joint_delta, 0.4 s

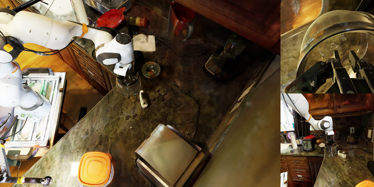R joints 16 12 -5 -117 -1 131 78, 577 108 465, 1 -1 -100, 92 38 0, 23. Camera 635 -477 1446, 1 45 -90, 100 -2 0

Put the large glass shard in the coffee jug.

R500449499546492403497501
